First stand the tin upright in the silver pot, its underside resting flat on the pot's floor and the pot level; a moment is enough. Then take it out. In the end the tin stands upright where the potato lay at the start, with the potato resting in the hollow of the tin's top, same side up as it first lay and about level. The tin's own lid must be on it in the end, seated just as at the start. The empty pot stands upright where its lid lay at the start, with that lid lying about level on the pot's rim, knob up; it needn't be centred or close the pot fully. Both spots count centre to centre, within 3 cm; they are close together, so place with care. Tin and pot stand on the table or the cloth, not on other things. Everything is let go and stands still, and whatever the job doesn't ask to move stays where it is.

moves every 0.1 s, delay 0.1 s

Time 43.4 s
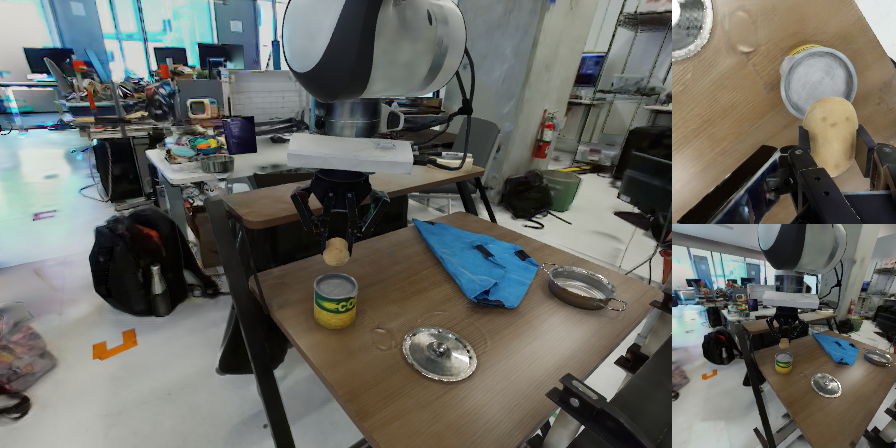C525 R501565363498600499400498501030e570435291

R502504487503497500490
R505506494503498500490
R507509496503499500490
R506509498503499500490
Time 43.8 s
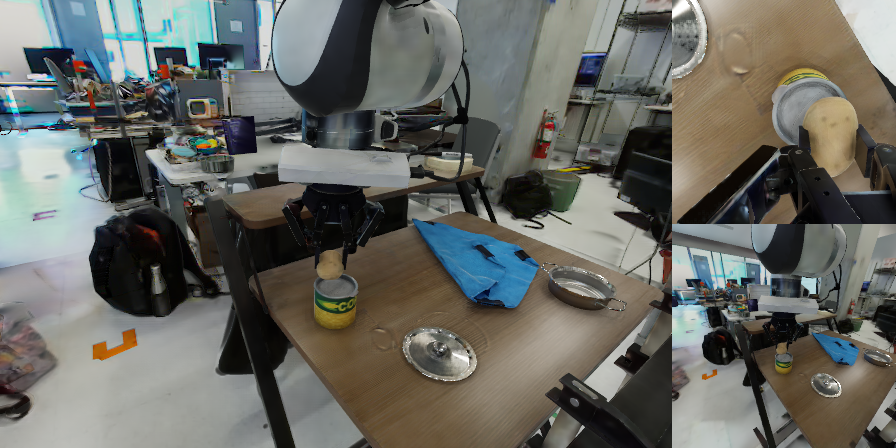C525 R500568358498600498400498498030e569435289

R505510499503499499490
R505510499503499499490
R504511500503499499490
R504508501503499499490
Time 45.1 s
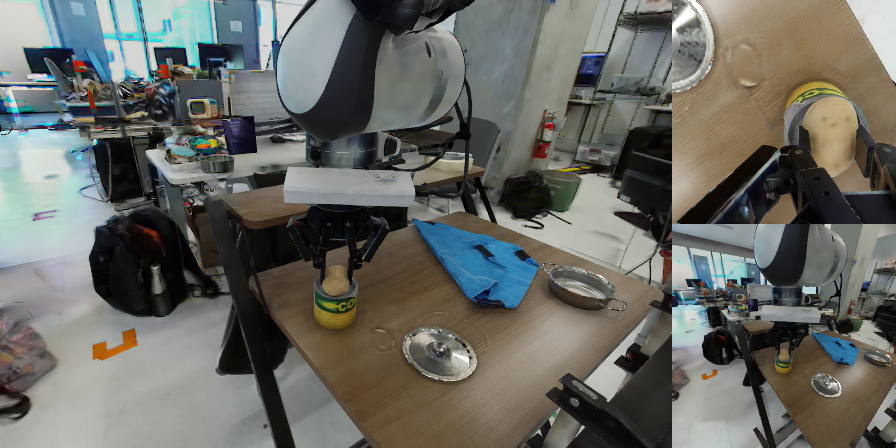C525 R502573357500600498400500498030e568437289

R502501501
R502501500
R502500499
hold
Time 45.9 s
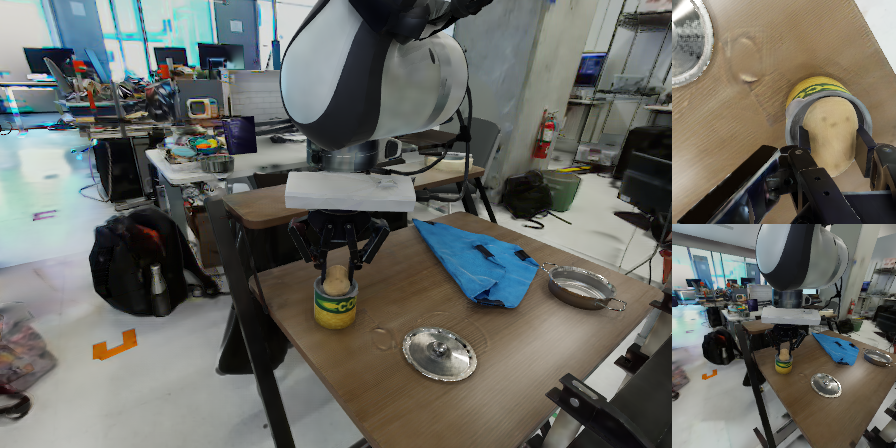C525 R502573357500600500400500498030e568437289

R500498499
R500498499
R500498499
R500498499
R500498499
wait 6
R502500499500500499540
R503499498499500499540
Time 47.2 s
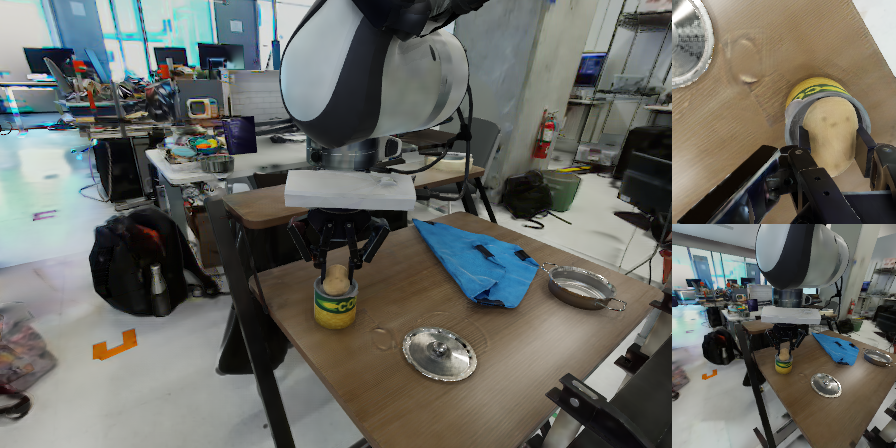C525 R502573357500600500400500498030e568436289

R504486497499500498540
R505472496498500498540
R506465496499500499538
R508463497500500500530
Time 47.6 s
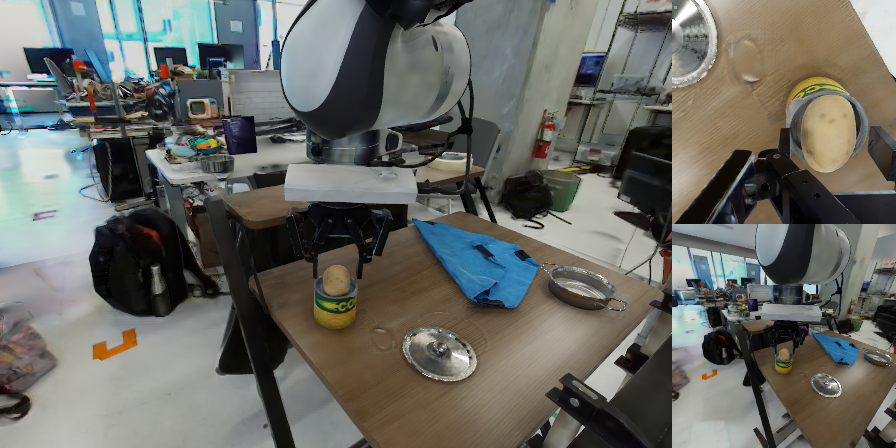C525 R502568357500600500400500498064e570433288

R520471492502498501521
R532480487502497502513
R551497477502494502500
R566510469502491501500
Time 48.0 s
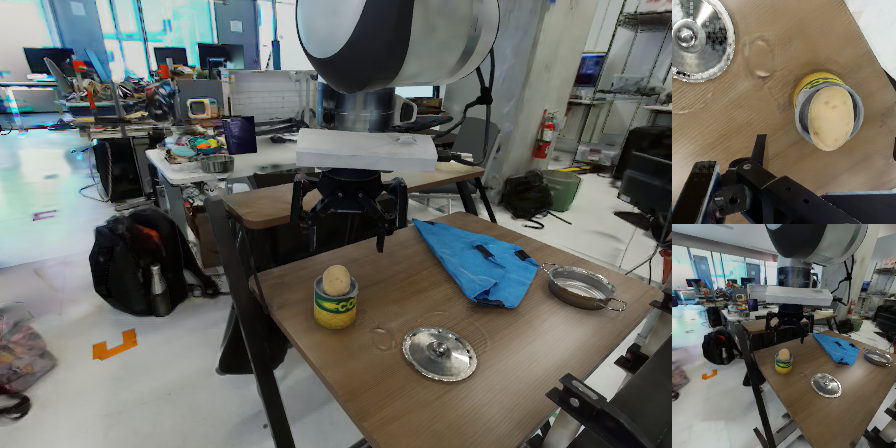C525 R508561355498600501400498497085e574425286

R575521463501489500500
R577527462500488500500
R564534467500489501500
R551539474500489502500
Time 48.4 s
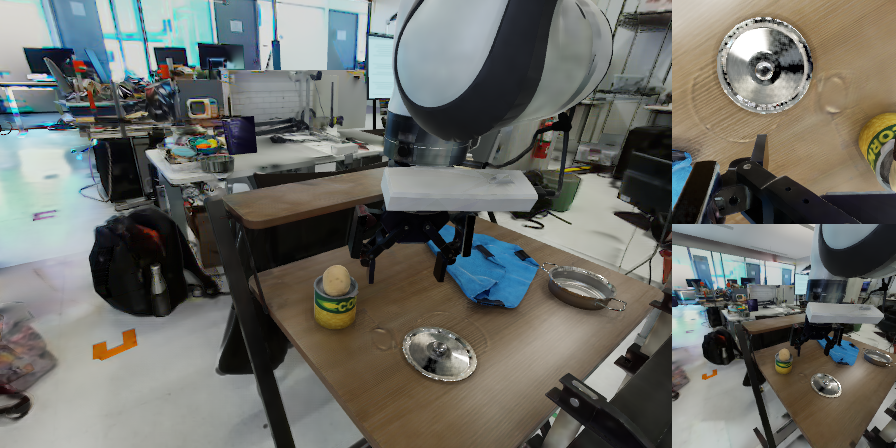C525 R527569345500600502401500489085e578419284

R530540485500492502500
R515541494500494502500
R506537500499496500500
R503534501498498499500
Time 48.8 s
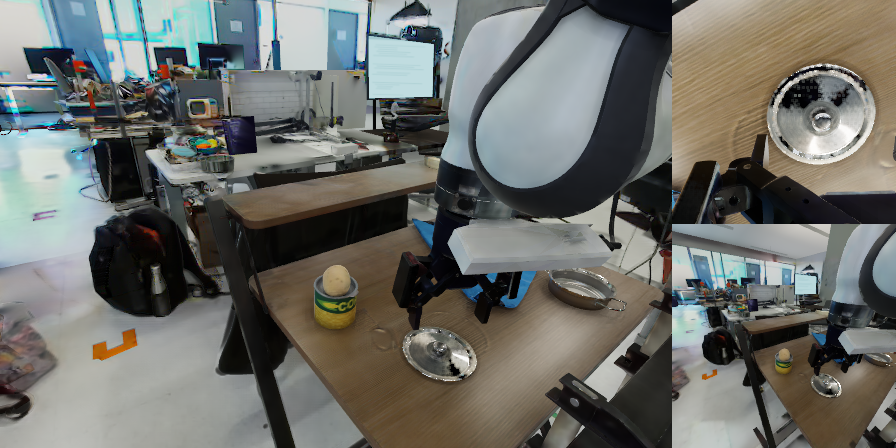C525 R539580338500600501402500482085e579421288

R499525504
R495516508
R493511510
R493508510
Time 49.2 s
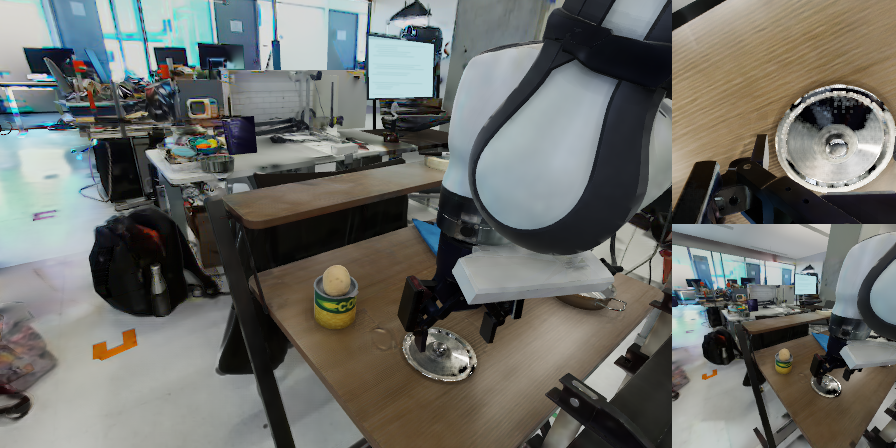C525 R541584336502600500402502481085e577424289

R494508510
R494508509
R495508508
R497506506
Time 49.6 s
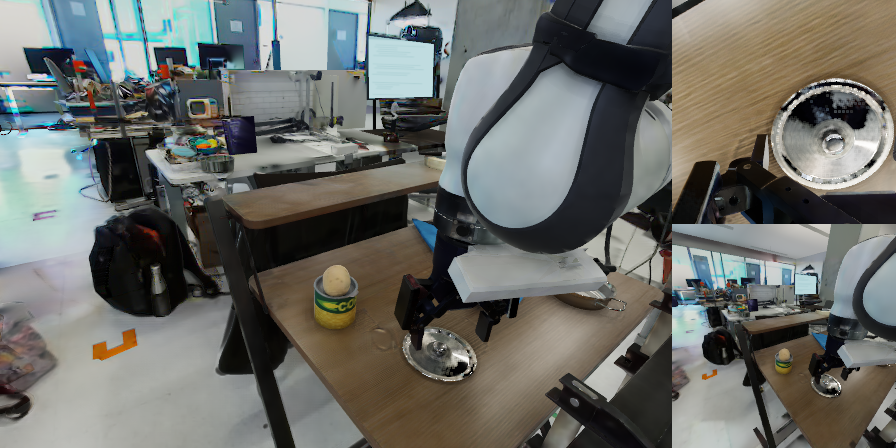C525 R540585338501600500402501481085e577425290

R498504504
R499501501
hold
R500498499
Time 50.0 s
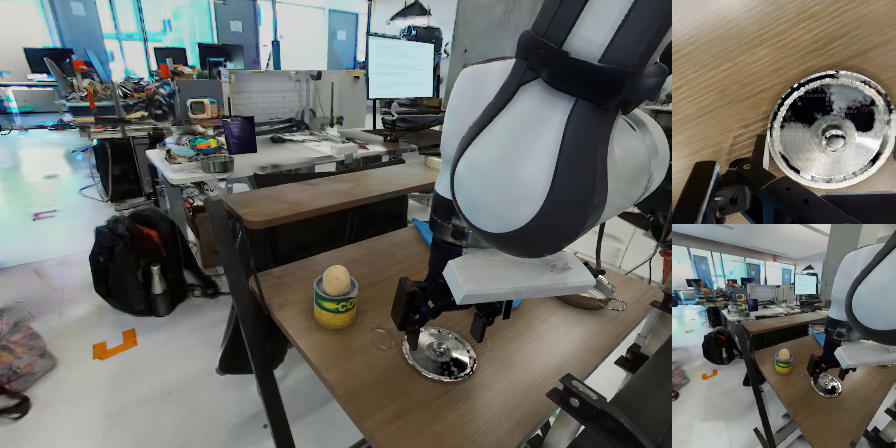C525 R539587339501600500402501481085e576427291

R501498499
R501498499
R501498499
R501498499
R501498499
R501498499
R501498499
R501498499
R501498499
R501498499
R501498499
R501498499
R501498499
R501499499
hold
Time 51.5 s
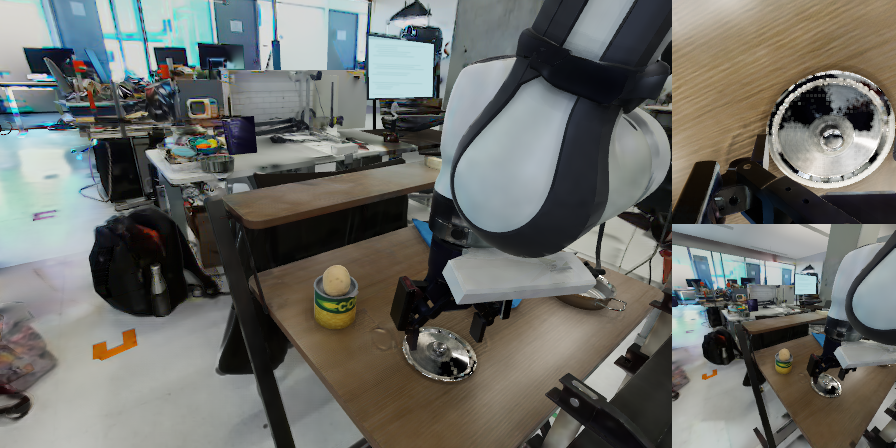C525 R539586339500600500402500481085e576426291

hold
hold
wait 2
R500500500500500500460
R500500500500500500460
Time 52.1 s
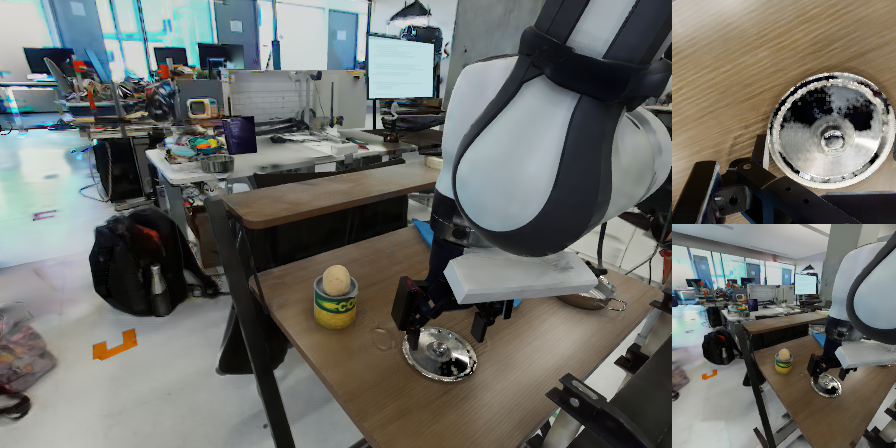C525 R539586339500600500402500481084e577426291

R500500500500500500460
R500500500500500500460
R500500500500500500460
R500500500500500500460
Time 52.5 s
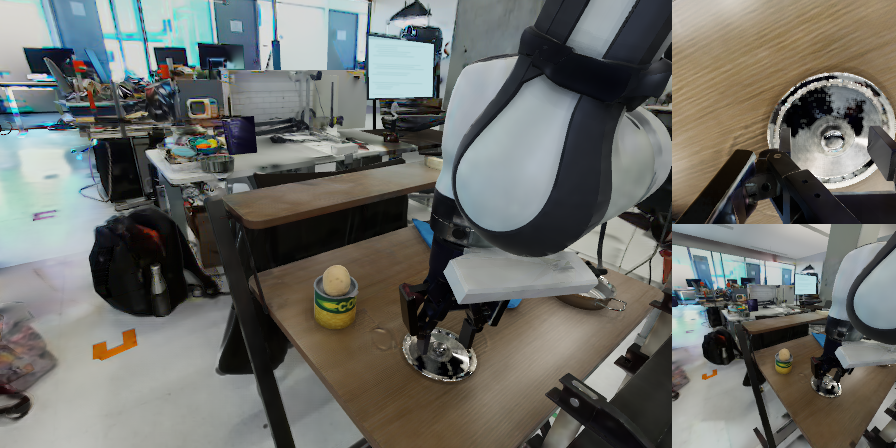C525 R539586339500600500402500481045e577426291

R500500500500500500460
R500500500500500500464
R500500500500500500473
R500500500500500500482
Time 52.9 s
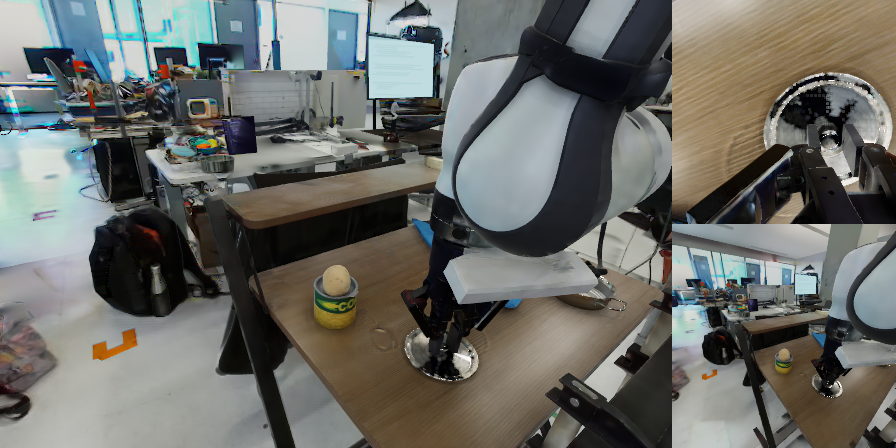C525 R539586339500600500402500481017e577426291

R500500500500500500483
R500500500500500500483
R500500500500500500483
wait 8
R503489498499500499490
R507479496498500498490
R514472503498499499490
R521468509499499500490
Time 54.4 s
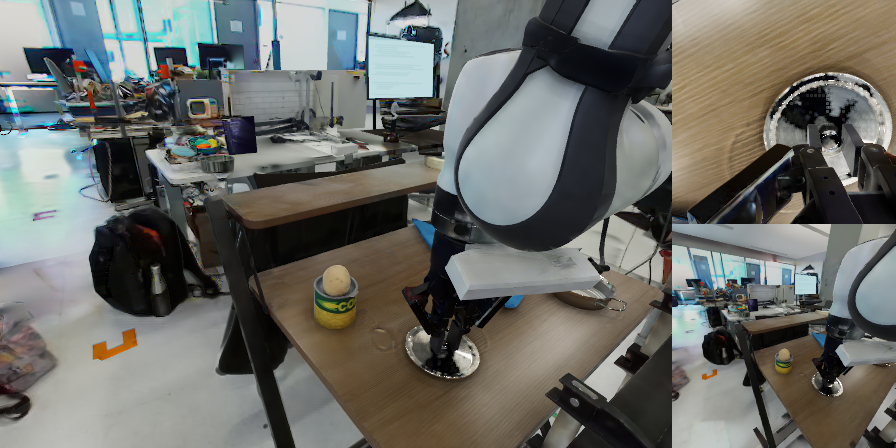C525 R540584339500600500402500481017e578425291

R531473516500498500490
R540479520500497500490
R544485522500496500490
R546490522499495499490
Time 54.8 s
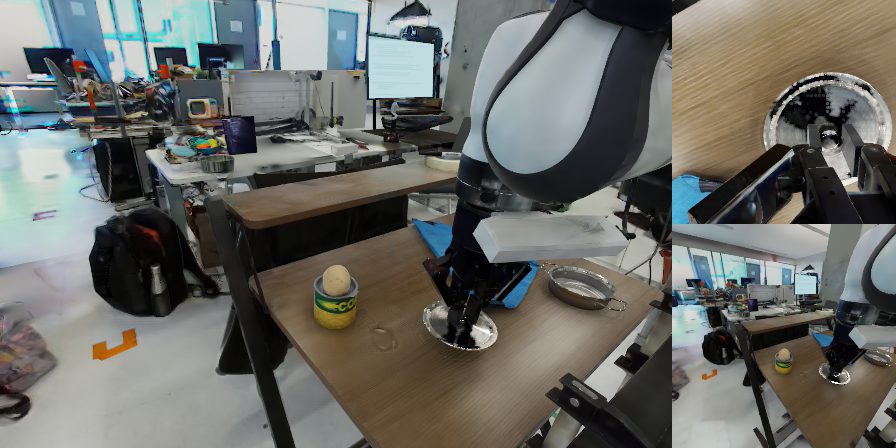C525 R549577345499600501402499480017e584419291

R545493521499495499490
R544495520499495499490
R544496519499495499490
R544496519499495500490
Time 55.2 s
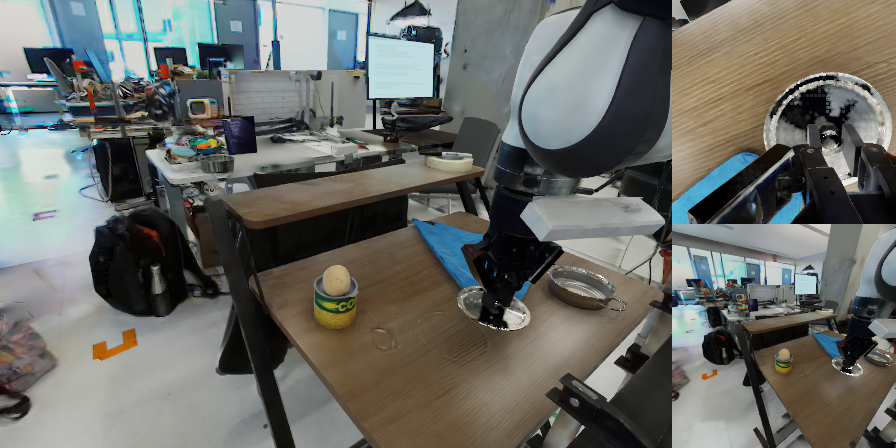C525 R563575352500600500402500478017e591416295

R543496519499495500490
R543496518499495500490
R543496518499495500490
R541497516498495500490
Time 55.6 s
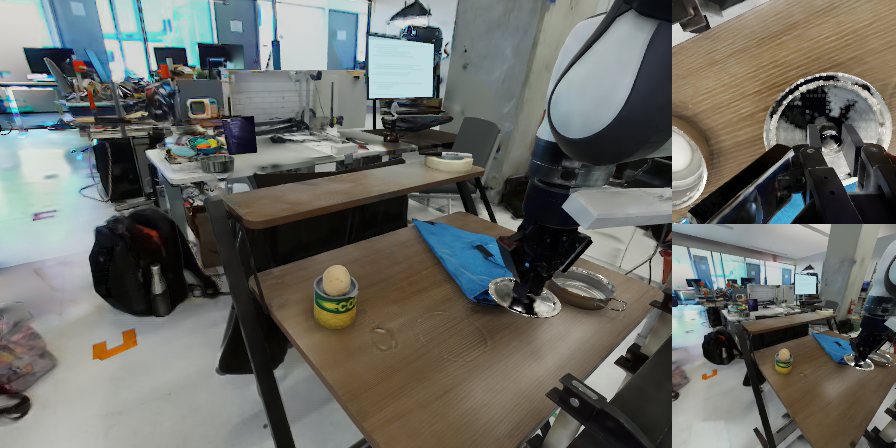C525 R577575358500600500403500475017e598416299

R541497517498495500490
R541497518498495500490
R540496518498495500490
R540496519498495500490
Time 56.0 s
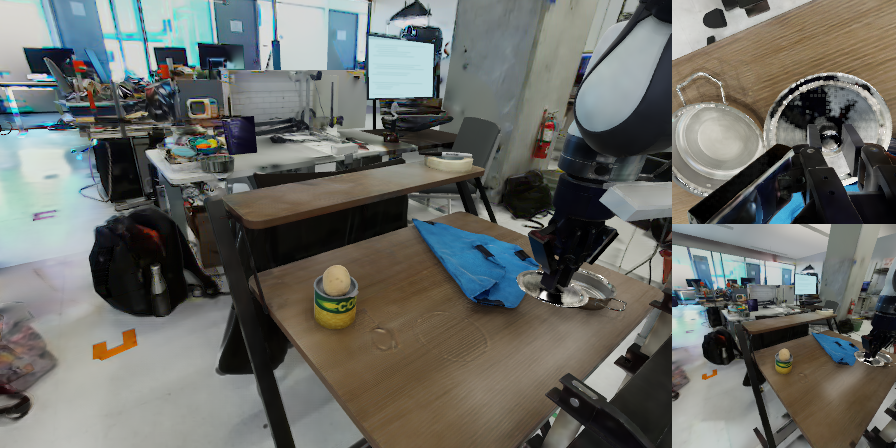C525 R590574364501600500404501473017e604415302

R539496521498495500490
R537497522497495500490
R525498517497495500490
R520500518498496501490
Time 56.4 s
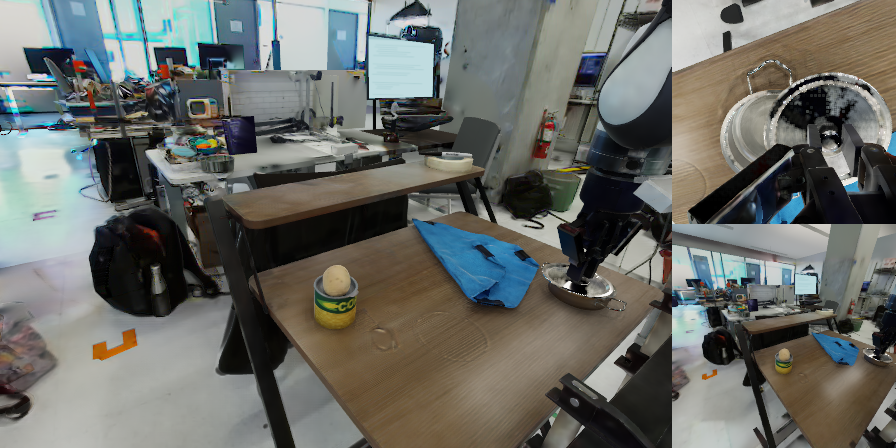C525 R603573369501600500405501470017e610415305

R516502518499496501490
R514503518500497501490
R512504515
R507509514
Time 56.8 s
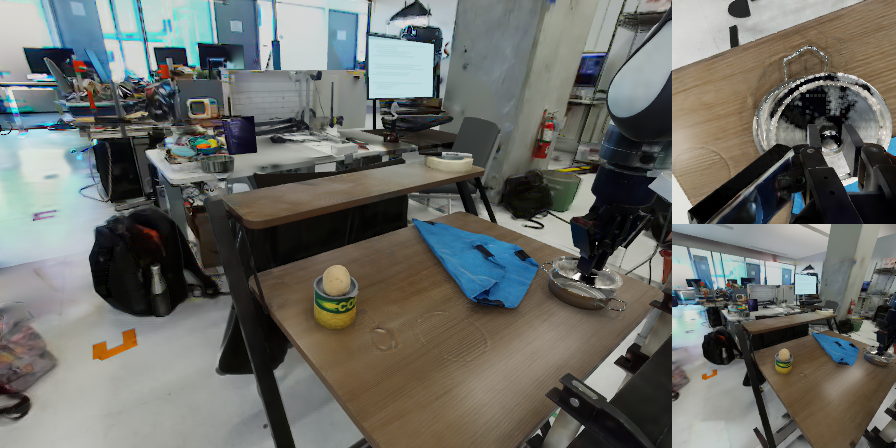C525 R607572372500600501405500469017e613415306

R503513513500498500490
R500515512
R500517510
R500518509
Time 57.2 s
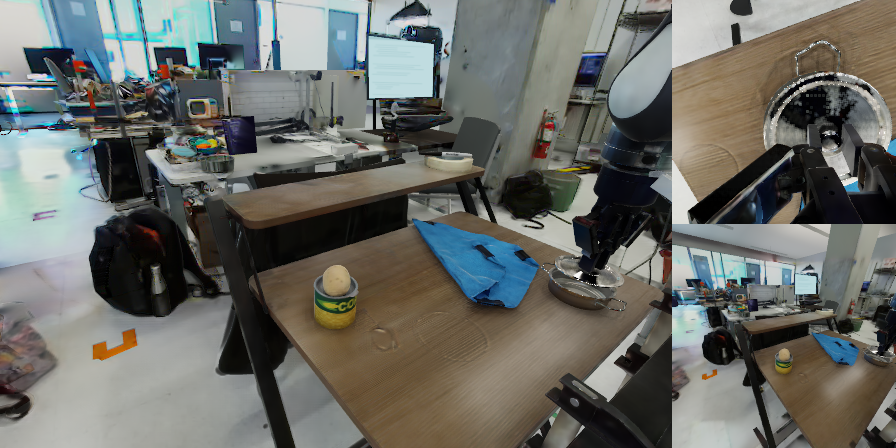C525 R608573374500600501405500469017e614416307

R501518509
R501517507
R501516506499498500490
R501513506
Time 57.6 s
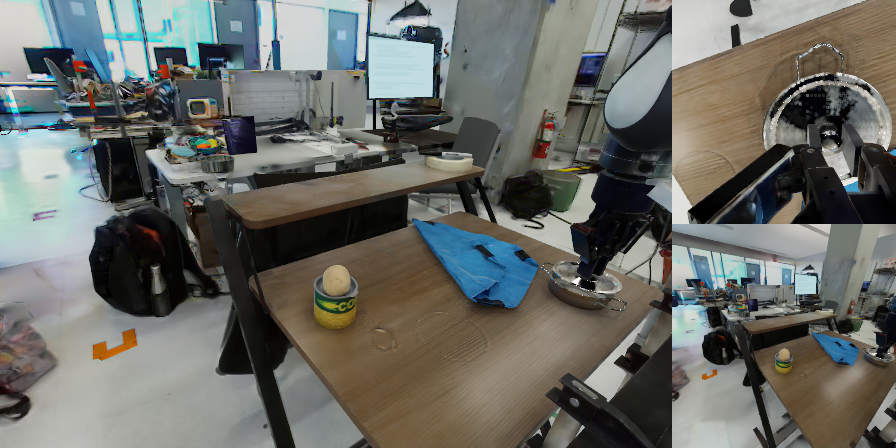C525 R608576373500600500405500469017e614418309

R500511507
R500509508
R500508508
R500508508
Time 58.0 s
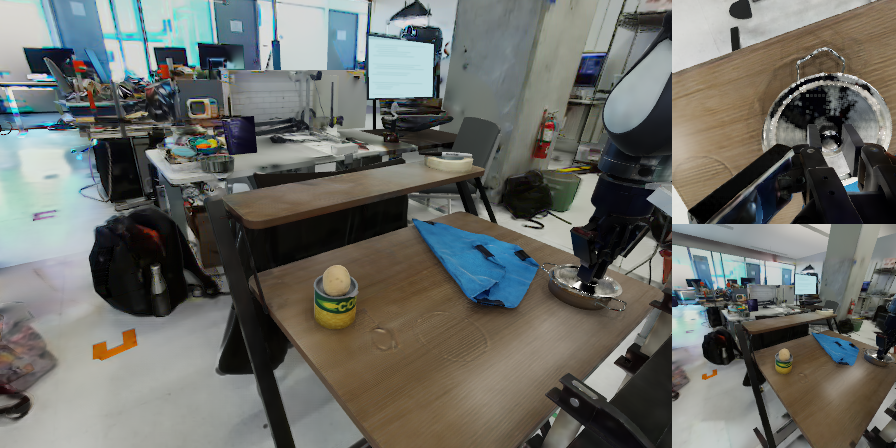C525 R608577373500600500405500468017e614419310

R500508508
R500507507
R501506505
R500503503
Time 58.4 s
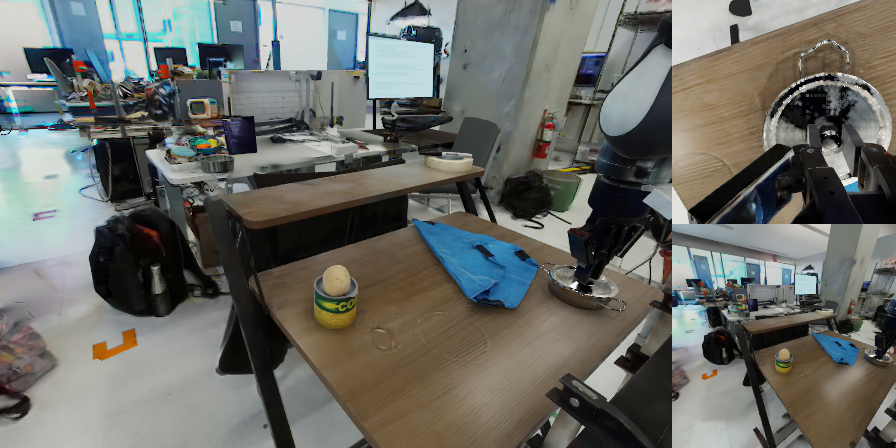C525 R608579375500600500405500468017e615420311

hold
hold
R500500498
R500500498
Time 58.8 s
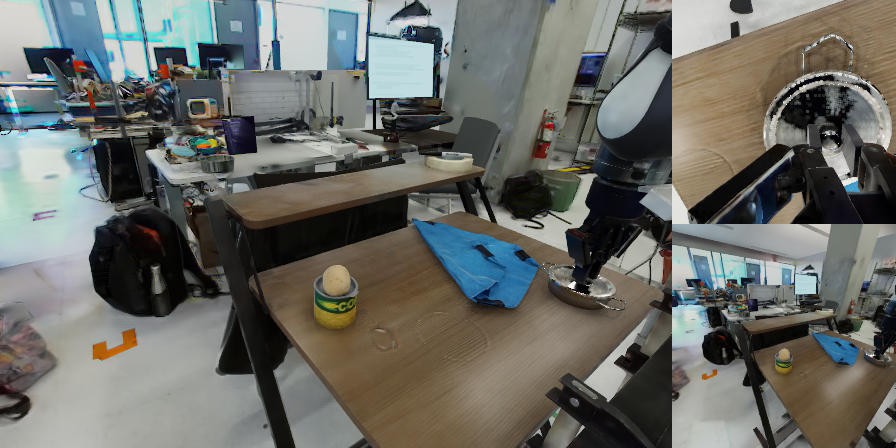C525 R608579376500600500406500467017e615421311

R500500498
R500500498
R500500498
R500500498
R500500498
R500500498
R500500498
R500500498
R500500498
R500500498
R500500498
R500500498
R500500496499500500540
R501499495498500499540
R501492495499500500540
R501482499501500500534
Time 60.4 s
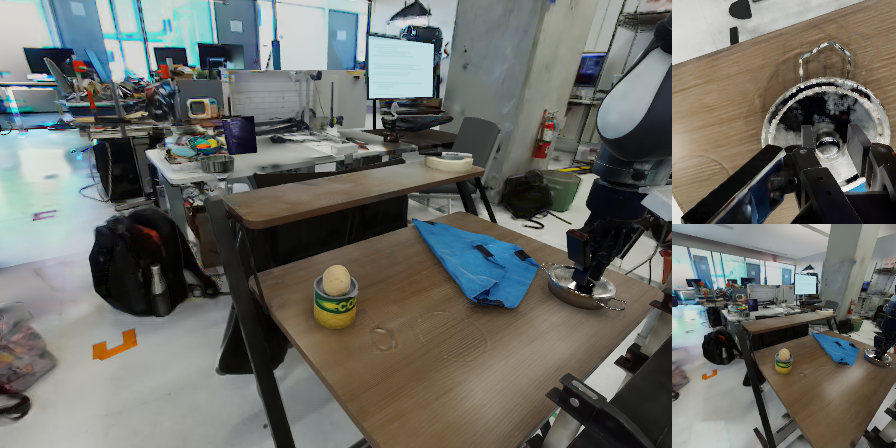C525 R609580374500600498406499467034e615420311

R504473494504500500526
R508464486505500500517
R511467477505500500509
R513472473506500500500
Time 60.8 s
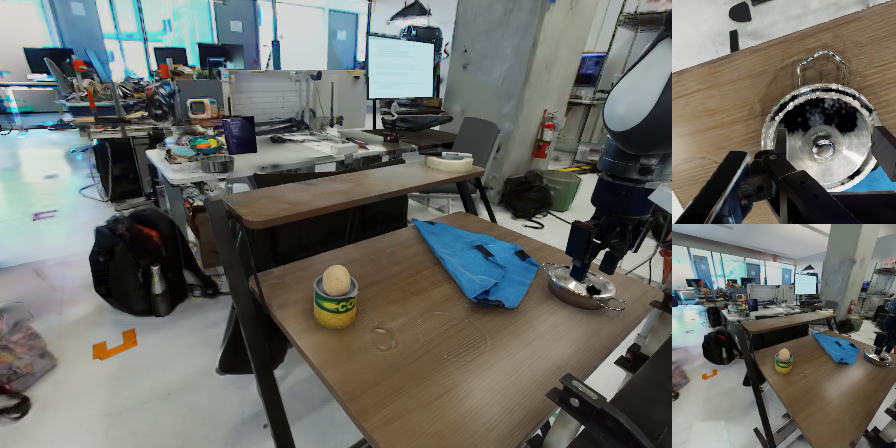C525 R609576372500600498406499467060e615418309

R512486476506500500500
R511498480505499500500
R509509487504499500500
R506514494503499500500
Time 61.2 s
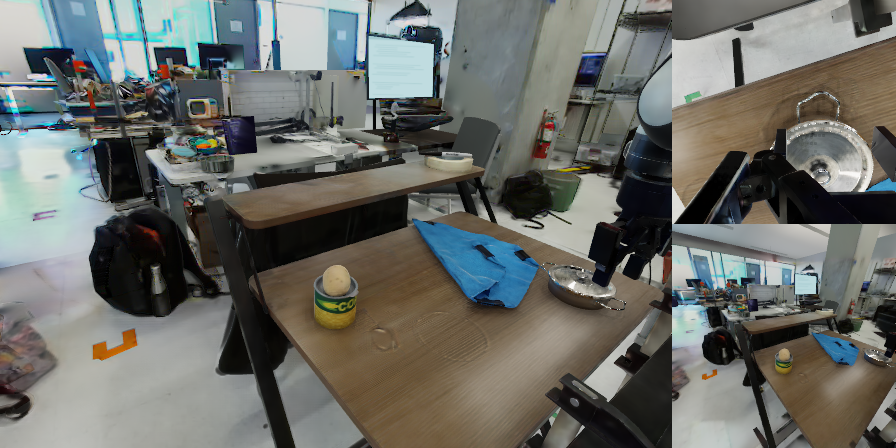C525 R612575364500600499406500467060e617414306

R504516499503500500500
R502517502503500500500
R501515505504500501500
R501512508504500501500
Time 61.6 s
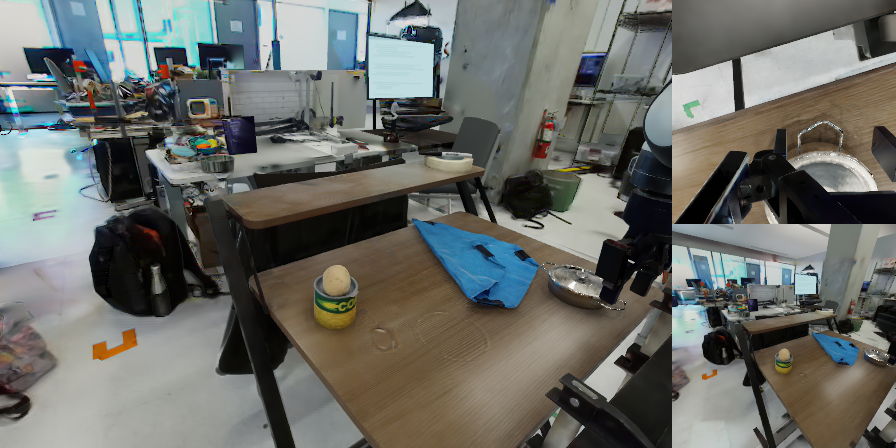C525 R613579360501600497406499467060e617416308

R501510510504500501500
R502508510504500500500
R502508510504500500500
R501508510504499500500
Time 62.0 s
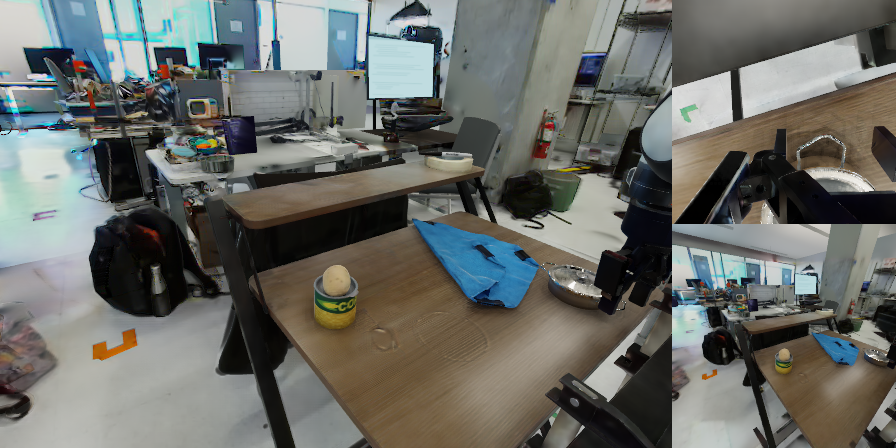C525 R613583359500600496406499467060e617419310

R501506511504499500500
R501503511505500500500
R501501512505500500500
R501499512505500501500
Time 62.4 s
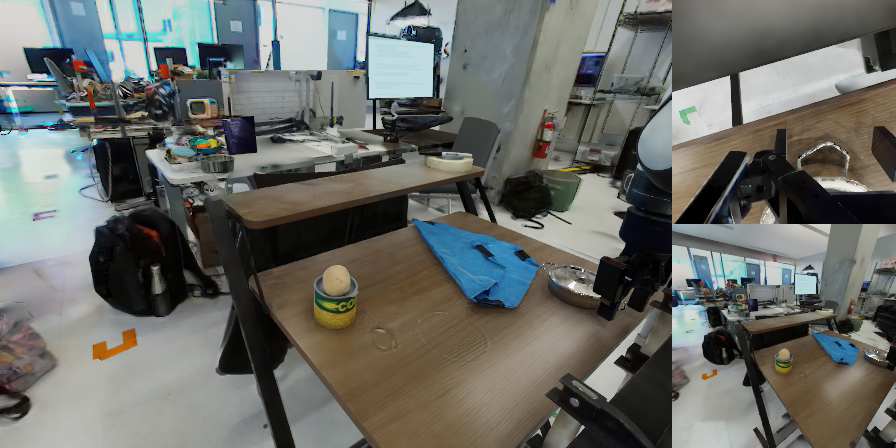C525 R613585359501600495406499467060e617420311

R500498511505500501500
R500498511505500501500
R501499509504500500500
R501499505
